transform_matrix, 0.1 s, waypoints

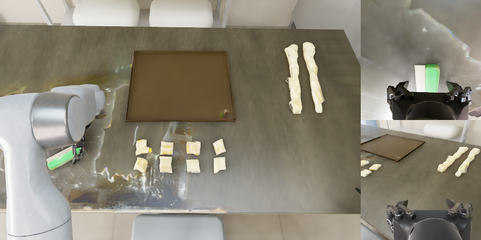R 302 -569 149, 71 38 -60, 50 -87 3, 89. L 433 422 7, -32 47 -83, -82 -57 0, 89. Camera 143 9 843, 47 -1 -88, 0 -100 1
right matrix: 0.504 0.497 0.706 0.302 0.318 -0.867 0.383 -0.569 0.803 0.031 -0.595 0.149; gripper: 0.089
left matrix: 0.471 -0.824 -0.315 0.433 -0.680 -0.566 0.465 0.422 -0.562 -0.005 -0.827 0.007; gripper: 0.089

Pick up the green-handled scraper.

right matrix: 0.504 0.497 0.706 0.303 0.318 -0.867 0.383 -0.564 0.803 0.031 -0.595 0.148
left matrix: 0.461 -0.832 -0.309 0.432 -0.689 -0.555 0.467 0.421 -0.560 -0.002 -0.828 0.013; gripper: 0.085
